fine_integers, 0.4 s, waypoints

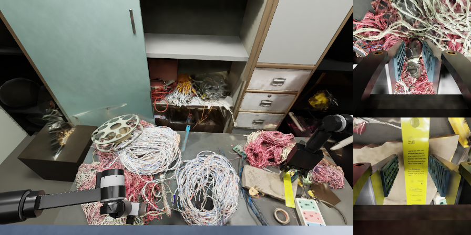R 479 -533 62, -10 4 -99, -36 -93 0, 40. L 349 164 44, 30 1 -95, 7 100 3, 23. Base. Camera 107 -1 836, 71 0 -70, 0 -100 0
47892,-53347,6187,-30673,5801,1673,3983,34877,16413,4400,1010,28355,320,2349,0,0,0

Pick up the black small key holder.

47928,-53278,8566,-30646,5818,1666,4224,34785,16426,8155,1098,28415,324,1361,-2,-7,-6
